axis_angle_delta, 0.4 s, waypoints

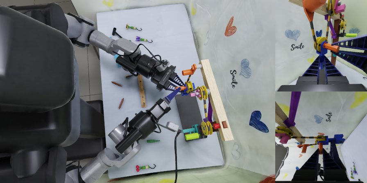R 435 2 315, 84 54 6, 1 9 -100, 14. L 472 12 271, 74 -67 10, -67 -74 0, 16. Camera 254 -169 970, 3 27 -96, 99 -12 0

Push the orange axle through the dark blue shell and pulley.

right position: 0.7 -0.1 0.0; rotation: 0.50 0.63 -0.60 0.2; gripper: 0.0
left position: 0.0 0.0 0.0; gripper: 0.0
